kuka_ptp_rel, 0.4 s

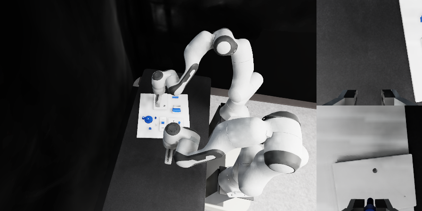R joints -41 32 41 -125 -42 141 74, 536 -241 87, -4 -8 -100, 4 -100 8, 11. L joints -6 -10 -4 -154 -2 143 36, 401 177 200, 0 0 -100, 0 -100 0, 27. Camera 400 562 1298, 10 -52 -85, -98 -18 0

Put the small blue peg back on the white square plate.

R: PTP_REL {A1 1.15, A2 4.05, A3 -2.13, A4 3.79, A5 -1.43, A6 -0.33, A7 0.74}
R: GRIP(0.0)
L: GRIP(26.8)
